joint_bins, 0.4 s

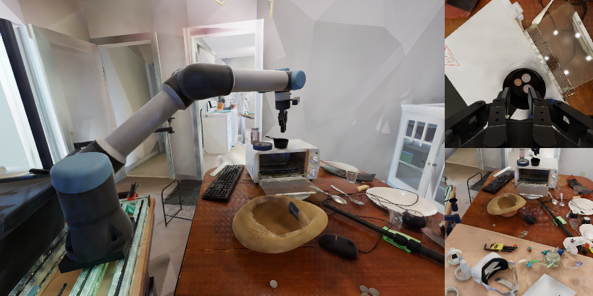R joints -164 -36 36 -98 -89 60, 796 377 311, 12 6 -99, -68 -72 -13, 26. Camera 230 -480 492, 23 93 -27, 97 -26 -5

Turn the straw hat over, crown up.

128 129 117 138 128 128 79
